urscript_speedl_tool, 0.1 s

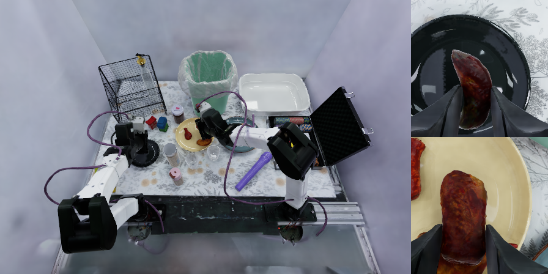R -22 775 488, -44 61 66, 84 2 55, 35. L -296 764 400, -1 73 68, 100 2 -1, 22. Camera 848, -2 87 50, 100 2 0

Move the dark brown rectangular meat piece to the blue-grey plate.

speedl(in_tool([-0.066, 0.096, -0.090, 0.21, 0.01, -0.25]), a=5) # right
rq_move(174) # right
speedl(in_tool([0.000, 0.000, 0.000, 0.00, 0.00, 0.00]), a=5) # left
rq_move(206) # left
